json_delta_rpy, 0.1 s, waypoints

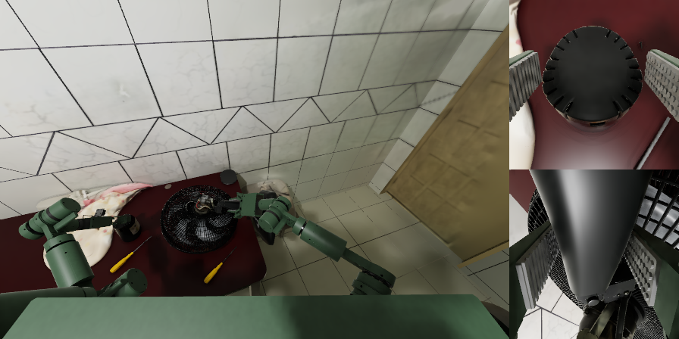R 618 113 138, 45 62 -64, -86 10 -51, 47. L 553 634 120, 58 6 -81, 11 -99 0, 75. Base. Camera 110 0 846, 74 0 -68, -1 -100 0

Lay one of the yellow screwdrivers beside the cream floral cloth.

{"right": {"position": {"x": 0.1, "y": -0.2, "z": 0.2}, "rotation": {"roll": 0.1, "pitch": 0.1, "yaw": 0.0}, "grip": 0.02}, "left": {"position": {"x": 0.1, "y": 0.2, "z": 12.6}, "rotation": {"roll": 0.4, "pitch": -0.6, "yaw": 0.4}, "grip": 0.50}, "base": {"forward": -0.1, "left": 0.0, "turn_left": 0.0}}
